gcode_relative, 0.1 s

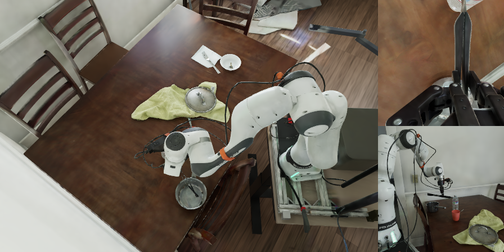R 593 90 191, 6 -9 -99, -79 -61 0, 18. Camera 502 484 1363, 3 -46 -89, -100 -7 0

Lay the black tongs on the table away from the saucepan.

G91 G1 X17.0 Y-1.0 Z-0.8 A0.1 B0.0 C-0.7 S0.0
